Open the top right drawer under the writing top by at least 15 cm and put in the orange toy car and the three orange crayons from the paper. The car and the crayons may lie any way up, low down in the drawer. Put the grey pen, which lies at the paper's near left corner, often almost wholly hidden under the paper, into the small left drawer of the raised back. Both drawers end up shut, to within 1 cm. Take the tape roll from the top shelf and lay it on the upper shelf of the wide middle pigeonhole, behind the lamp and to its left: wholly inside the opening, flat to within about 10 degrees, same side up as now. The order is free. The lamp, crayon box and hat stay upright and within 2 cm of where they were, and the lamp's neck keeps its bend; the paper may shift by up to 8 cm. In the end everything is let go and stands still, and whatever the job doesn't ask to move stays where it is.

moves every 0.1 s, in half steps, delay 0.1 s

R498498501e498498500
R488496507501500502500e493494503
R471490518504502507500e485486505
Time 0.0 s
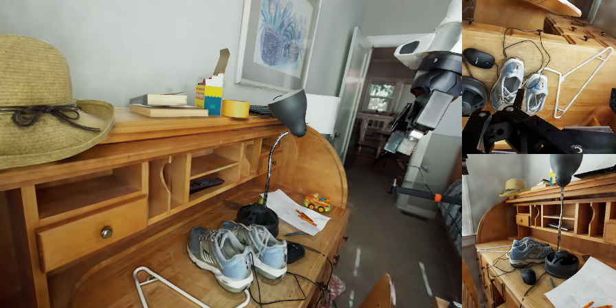C515 R578519347472596497458485411089e687463270

R449482531508504510500e473476508
R428476544511504515500e458464513
R408472556512506517500e441452517
R393468569516506520500e425440521
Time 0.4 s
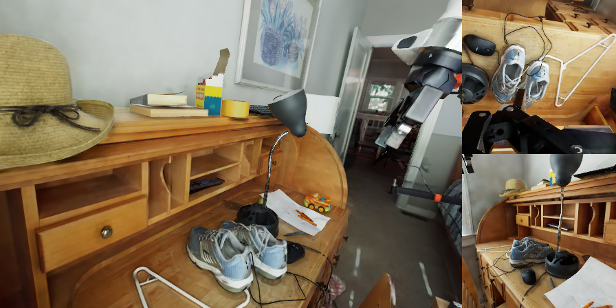C515 R572517351465594502457486411089e686461270

R384464581518508521500e412434526
R377462594520508521500e398430531
R370460605523510524500e389428535
R366460614525512524500e379430541
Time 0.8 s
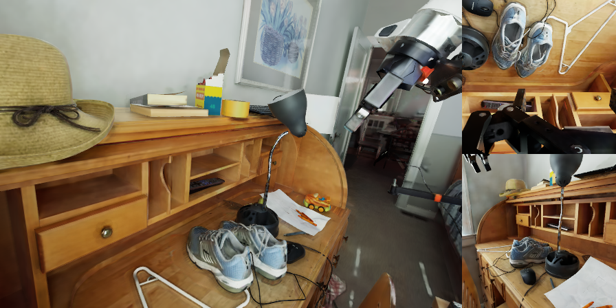C515 R557511359453588512455488412089e678455274

R365462620527514527500e373434548
R366464622527514527500e368440555
R369468625528516527500e366446561
R375472627528518527500e365454567
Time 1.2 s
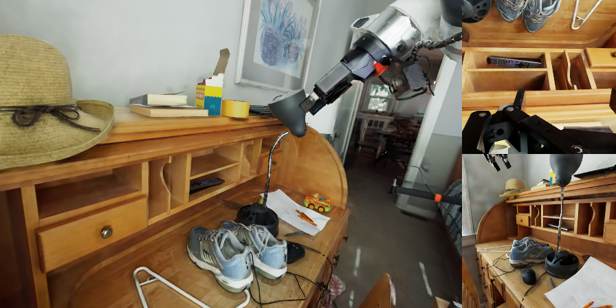C515 R538505374442577526450492414089e664447279

R382476626529520525500e364462572
R392482624529522525500e365472577
R403488623529524525500e368480580
R416494618527524525500e372490581
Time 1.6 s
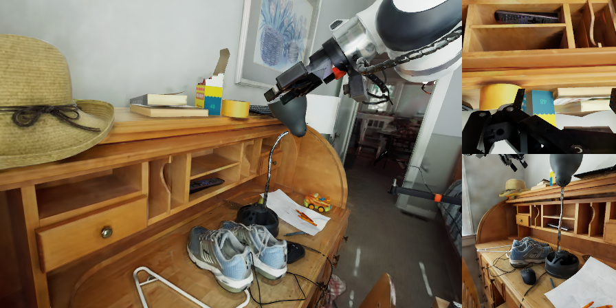C515 R523501389435563543442495419089e648442287

R432502613527526523500e378498582
R445506608526528521500e384506581
R457510601526528519500e391512579
R468514591525528516500e398518574
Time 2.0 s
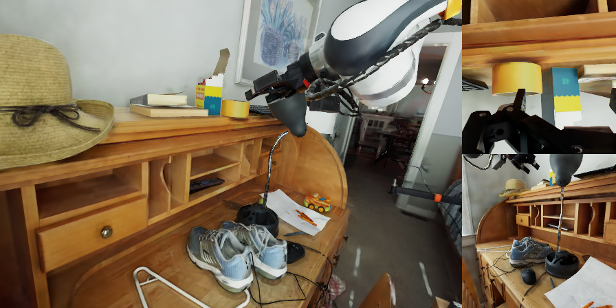C515 R515502403435548559432497427089e633441297

R477518579521528515500e407522570
R486518569519528515500e417524564
R492516560515526514500e426524561
R498514553516524510500e438524555
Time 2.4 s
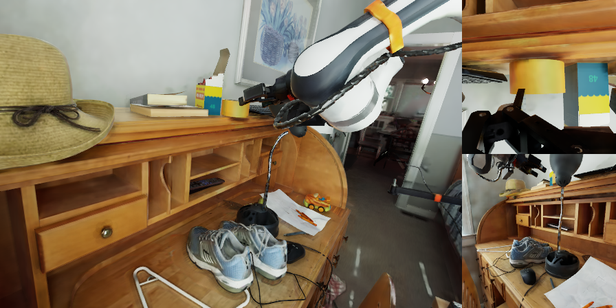C515 R513505412441538571423499436089e621443306

R501512546513520507500e448522547
R503508540511516505500e460520540
R500504533509512504500e470516530
R498496524508508502500e478512522
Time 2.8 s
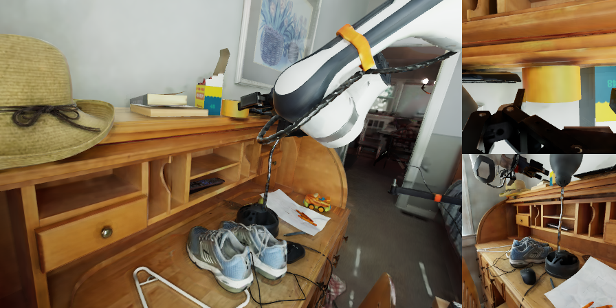C515 R514509416446532578418499443089e615446311

R496494518506506501500
R497492514
R495490511
R495490511
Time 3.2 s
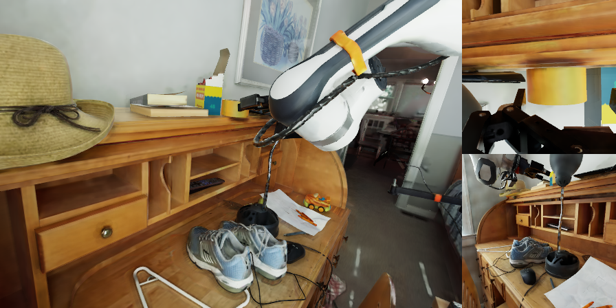C515 R515509418447530579416499445089e614446313

R496494509
R496498507
R499500506
R501502504
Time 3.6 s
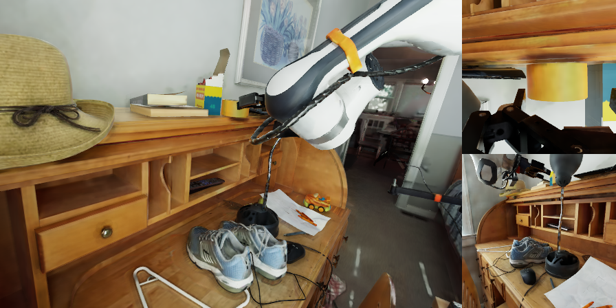C515 R514508419448529580416500446089e613447313

hold
hold
hold
R499498496
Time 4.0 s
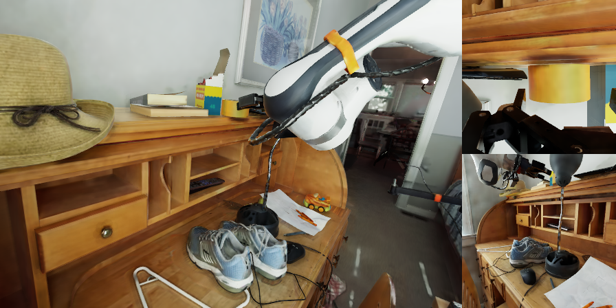C515 R514508419449529581416500446089e612447314

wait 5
R492502517
R480508532501500502500
R470514548503500503500
R460520563
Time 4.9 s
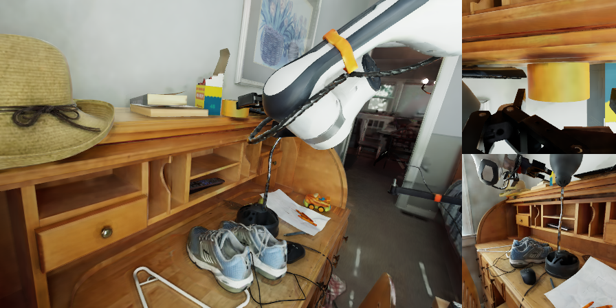C515 R513508420448529581416500446089e612448315

R460522566503498503500
R460520564
R461518559
R462514555
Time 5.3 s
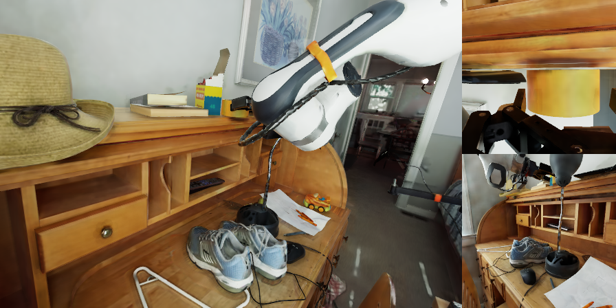C515 R509510428448528581416500446089e607451321

R462512548
R462510547
R471508534
R478508524
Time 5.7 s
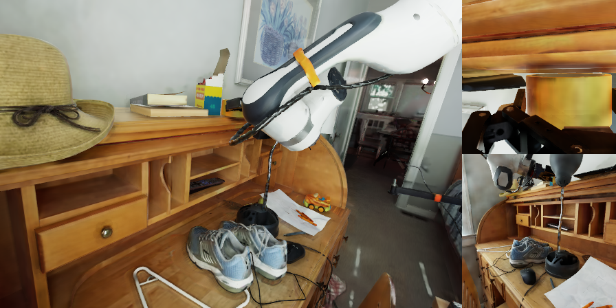C515 R506511433449527582415499447089e604454325

R482506514
R485506511
R488504507
R488506507
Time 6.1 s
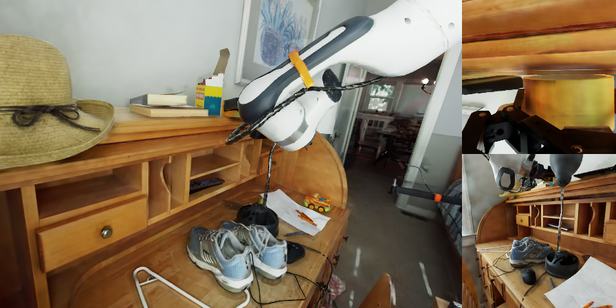C515 R504512435449526582415499447089e603455326

R490506506
R493506503
R494506501
R497506497
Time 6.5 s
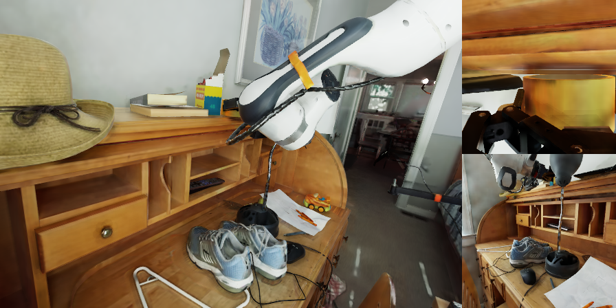C515 R504512436448526581416500446089e602456327

R497506497
R497506497
R499506498
R499506498
R499506498
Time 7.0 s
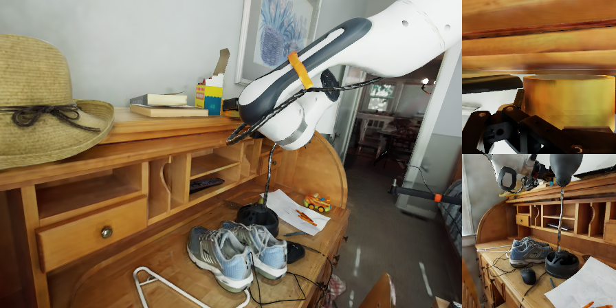C515 R503512436448526581416500446089e602456327

R499506498
R499506498
R499504498
R499504498
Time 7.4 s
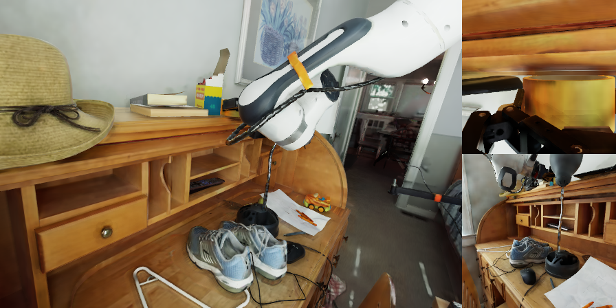C515 R503512436447526581416499446089e602456327

R499504498
hold
R506488501
R508482502
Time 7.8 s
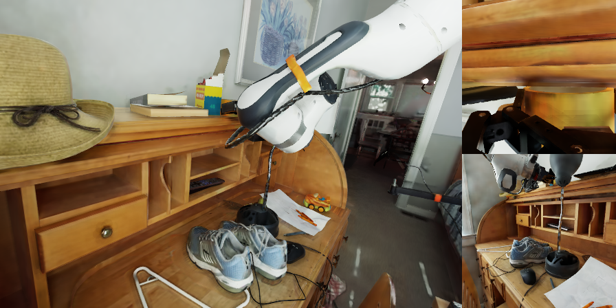C515 R502515436447528580417499445089e602456327

R508482502
R508482502504502501460
R508484502504502501460
R508488500504502501460
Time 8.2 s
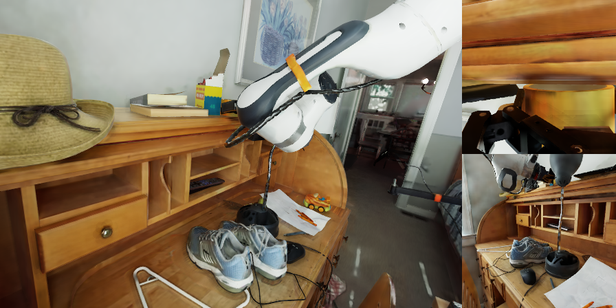C515 R502514436447528580416499445089e602456327

R506490499
R506492499
R504496499
R512486484
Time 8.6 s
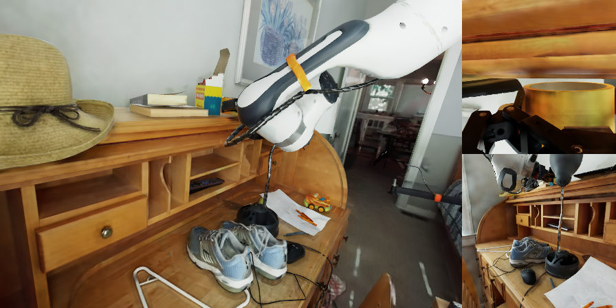C515 R503512436447526581416499446089e602456327

R521474470
R538478443
R552484418
R563496398
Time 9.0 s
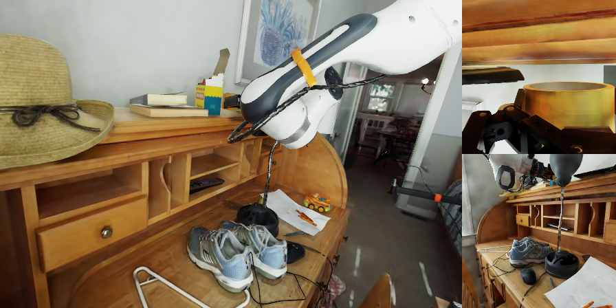C515 R505509434447524582416500446089e604454324

R570504385
R573514382
R576522380494498499490
R562560394493490496490
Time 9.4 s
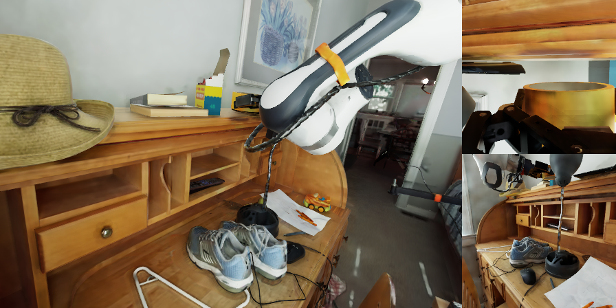C515 R513508421447524581416501445089e610449317

R551596407493484496490
R528634435493476496490
R516662461493474496490
R502674482493472496490
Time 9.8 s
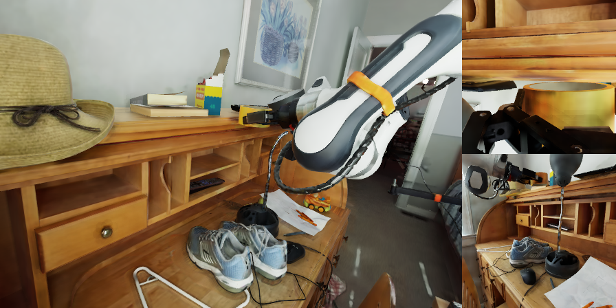C515 R518519407441527576422501438089e614447314

R491678496492474498490
R471662511494476499490
R455642524496480501490
R436600542497488503490
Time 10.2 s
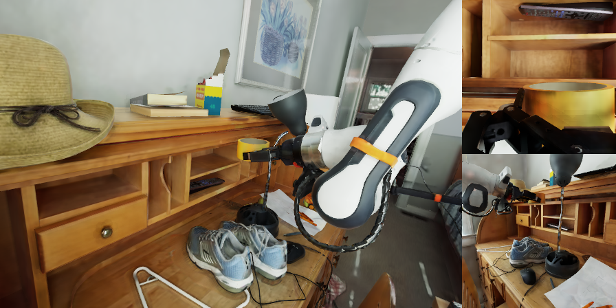C515 R519542404432532566431502428088e608453327

R425564558499494506490
R424536560501496506490
R429522555
R449520541
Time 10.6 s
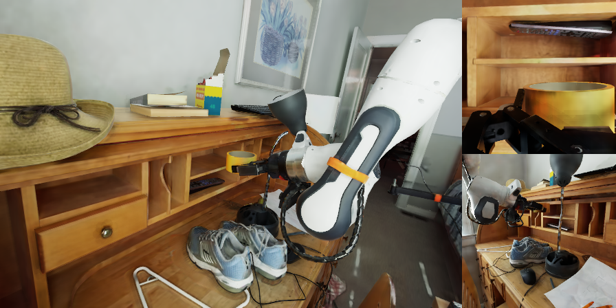C515 R511552410429532563434500425088e602462337

R465518527
R477518517
R483516510
R486516507
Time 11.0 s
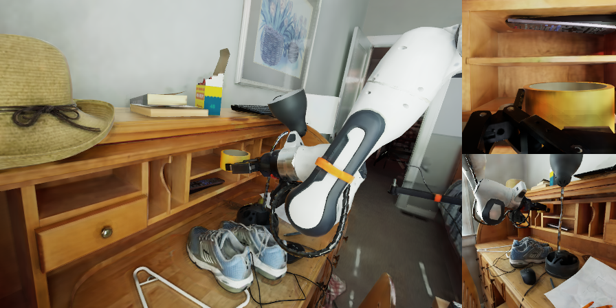C515 R508552413428530563434500425088e600465339

R486516507
R488514505
R493510504
R495506503
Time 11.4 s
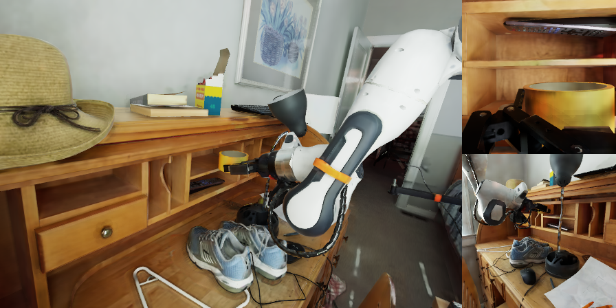C515 R506553414428531562434499425088e600465340

hold
hold
hold
hold
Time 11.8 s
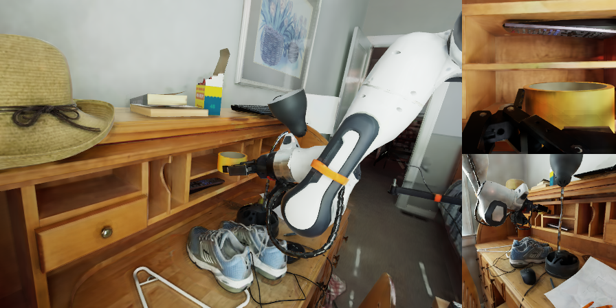C515 R506554414428531562435500424088e599466340

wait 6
R489496510
R475492519
R462492530
R454492536
R451498544501502502490
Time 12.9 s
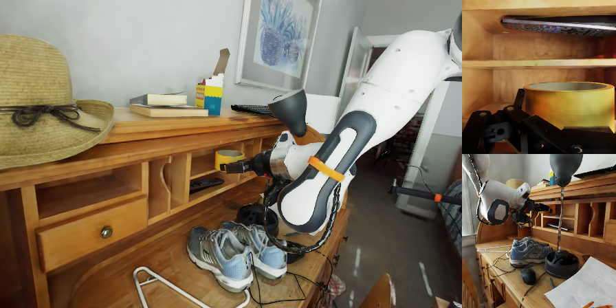C515 R503553416428532562435500424088e599467340

R450508548
R444510553505504505490
R433508564506504508490
R428500571508504510490
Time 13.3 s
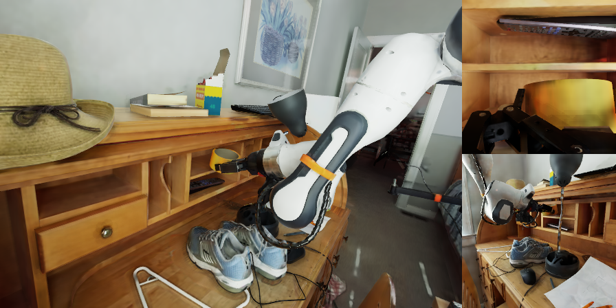C515 R499556419428534561435500424089e597469342

R422490576509504513490
R422480576511504515490
R430482568509504513490
R441486560507504512490
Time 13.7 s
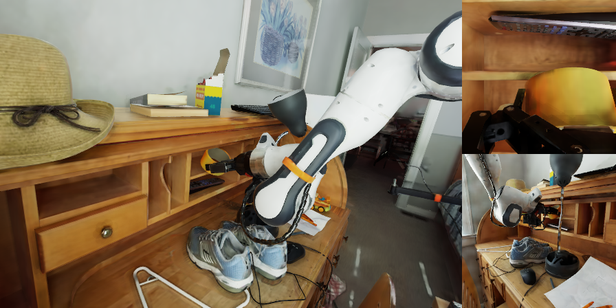C515 R491558426428532562435501424089e593476346

R446490553506504510490
R450496548504504507490
R452500544503504505490
R465502533503504505490
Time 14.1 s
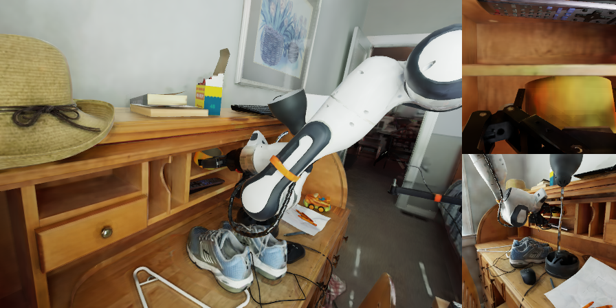C515 R485556432427529562435500424089e590481348

R477502525503504505490
R488502518501504504490
R492502515
R495502511
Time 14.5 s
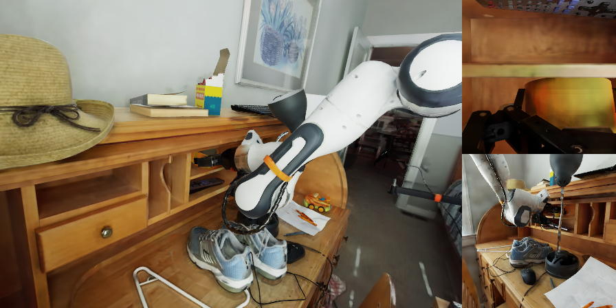C515 R481556434427528562435501424088e589484348

R498502510
R498502508
R499502506
hold
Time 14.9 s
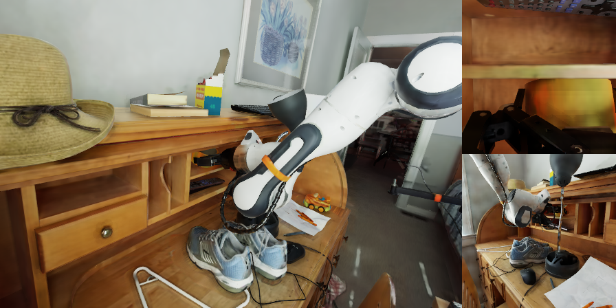C515 R481556435427527563434500425088e588485349

hold
hold
hold
hold
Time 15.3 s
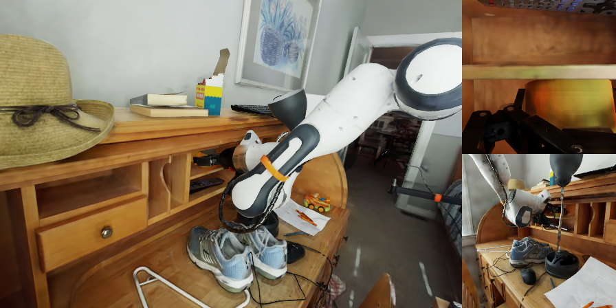C515 R481556436428527564434500425088e588485349

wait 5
R500502498500500500514
hold
hold
hold
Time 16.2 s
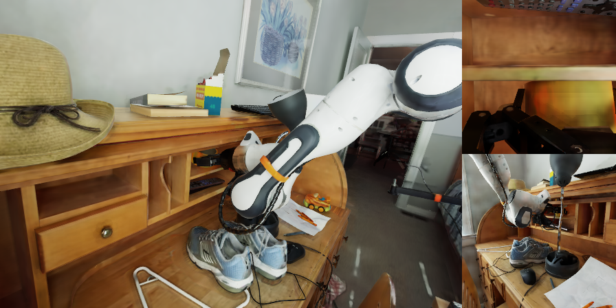C515 R481557436428526564434500425089e588486349

R515498489
R528496478
R543496465
R554496453
